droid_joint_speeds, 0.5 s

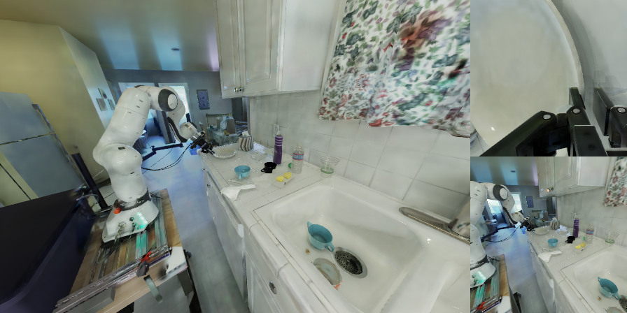R joints 26 34 21 -105 -67 121 36, 555 365 238, 53 -40 -75, -60 45 -66, 16. Camera 154 -693 656, 47 79 -39, 84 -54 -6

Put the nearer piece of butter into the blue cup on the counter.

[-0.17, -0.39, 0.07, -0.25, 0.31, 0.05, -0.13, 0.71]
